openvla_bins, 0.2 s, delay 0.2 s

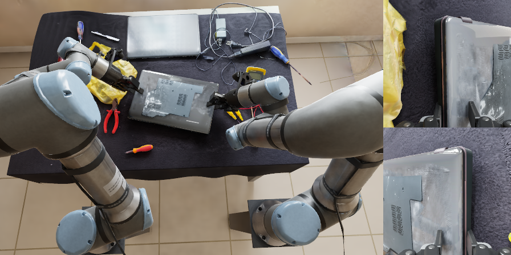R 84 -90 1011, -62 11 78, 76 36 54, 32. L -224 -151 1035, 63 38 68, 74 -4 -67, 36. Camera 953, 0 -35 -94

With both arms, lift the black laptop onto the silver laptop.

129 125 119 128 128 128 84 128 125 119 128 128 128 85
